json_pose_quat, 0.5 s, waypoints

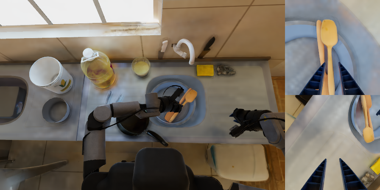R 308 -437 110, 18 17 -97, 70 67 24, 30. L 411 -174 -12, 24 -62 -75, -69 -65 32, 30. Camera 150 -15 1054, 29 7 -95, 2 -100 -7
{"right": {"position": [0.308, -0.437, 0.110], "rotation": [0.048, 0.392, 0.912, 0.113], "gripper": 0.030}, "left": {"position": [0.411, -0.174, -0.012], "rotation": [0.267, 0.877, -0.323, 0.234], "gripper": 0.030}}

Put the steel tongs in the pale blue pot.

{"left": {"position": [0.401, -0.143, 0.037], "rotation": [0.281, 0.880, -0.305, 0.232]}}
